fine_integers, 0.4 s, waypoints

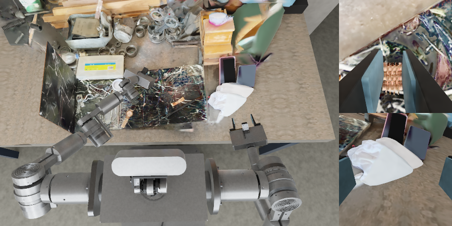R 312 -409 137, 93 1 -37, 13 -95 29, 82. L 626 77 26, 55 -32 -77, -50 -87 0, 17. Camera -8 -44 1207, 32 0 -95, -2 -100 0
31173,-40884,13674,24361,4025,16525,8200,62565,7677,2577,27060,-7290,9778,1718

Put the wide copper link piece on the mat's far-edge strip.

31173,-40888,13674,24360,4025,16524,8200,62547,7642,2320,27050,-7334,9752,1114
